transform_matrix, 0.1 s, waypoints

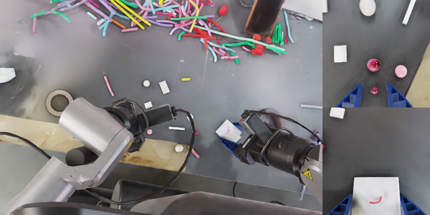R 248 -176 15, 26 39 -88, 83 -55 0, 49. L 224 82 16, 23 -41 -88, -87 -50 1, 26. Camera 100 233 855, 20 -23 -95, 16 -95 27
right matrix: 0.488 0.833 0.262 0.248 0.735 -0.554 0.392 -0.176 0.472 0.002 -0.882 0.015; gripper: 0.049
left matrix: 0.443 -0.866 0.230 0.224 -0.764 -0.499 -0.409 0.082 0.469 0.005 -0.883 0.016; gripper: 0.026

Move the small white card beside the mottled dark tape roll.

right matrix: 0.479 0.841 0.251 0.248 0.742 -0.541 0.396 -0.173 0.469 -0.003 -0.883 0.015; gripper: 0.044
left matrix: 0.441 -0.866 0.234 0.225 -0.764 -0.499 -0.408 0.081 0.471 0.001 -0.882 0.015
